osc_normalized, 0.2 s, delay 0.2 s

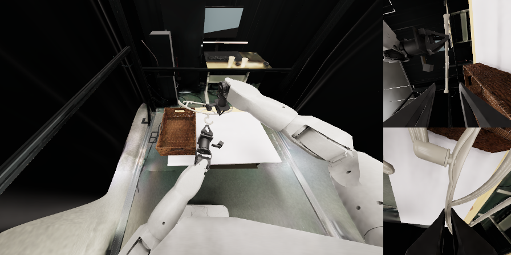R 688 -130 210, 4 -5 -100, 96 28 3, 12. L 547 -24 223, 99 -16 -3, 1 19 -98, 46. Camera 161 61 744, 60 0 -80, 1 -100 0

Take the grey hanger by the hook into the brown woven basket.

[0.000, 0.000, 0.000, 0.000, 0.000, 0.000, 1.00, 0.126, -0.031, -0.009, 0.003, -0.015, -0.002, -0.01]
